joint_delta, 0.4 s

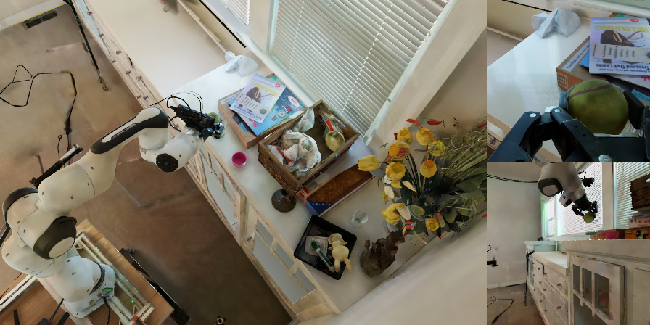R joints -9 -1 8 -115 72 164 101, 725 -17 137, 83 27 -49, 30 -95 -3, 62. Camera 239 -595 1245, 34 29 -89, 66 -75 0

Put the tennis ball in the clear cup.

R505531505522547530447460
